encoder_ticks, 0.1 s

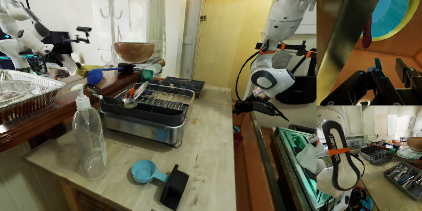R joints -24 25 -28 -144 131 150 -112, 275 -373 -70, 49 -25 -84, 80 50 32, 30. Camera 383 616 387, 36 -82 -45, -91 -42 3
1769,2329,1733,409,3536,3760,771,30

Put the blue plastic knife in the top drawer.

1769,2325,1732,406,3545,3753,762,30
